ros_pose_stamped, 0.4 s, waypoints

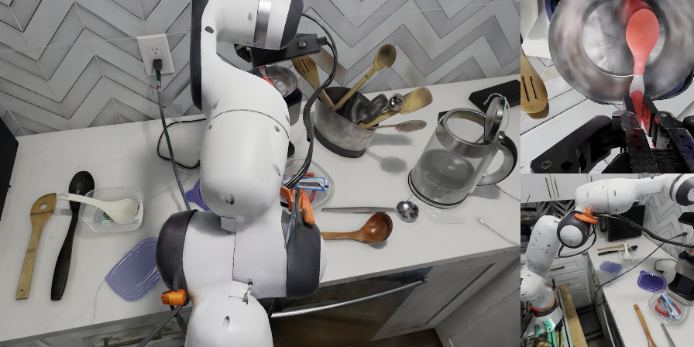R 742 -284 312, 38 -4 -92, -1 100 -4, 13. Camera -1 -39 865, 59 -20 -78, -31 -95 0
pose: {position: {x: 0.7423, y: -0.2844, z: 0.3116}, orientation: {x: -0.007, y: 0.981, z: -0.020, w: 0.195}}
gripper: {position: 0.0126}

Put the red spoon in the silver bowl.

pose: {position: {x: 0.7512, y: -0.2972, z: 0.3002}, orientation: {x: -0.004, y: 0.978, z: -0.024, w: 0.206}}
gripper: {position: 0.0000}
